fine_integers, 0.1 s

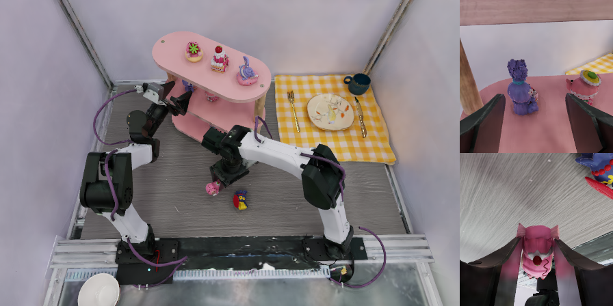R 205 66 90, 1 10 -100, -81 -58 -6, 32. L 470 192 268, 79 -53 31, -54 -84 -3, 65. Camera -174 26 955, 50 0 -87, -1 -100 -1
20510,6610,9022,-27121,13962,524,3220,46980,19154,26848,15517,-4954,21513,6530

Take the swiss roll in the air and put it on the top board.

20221,3338,11967,-26813,13131,-619,0,42759,16415,26612,16037,-5645,21368,6604
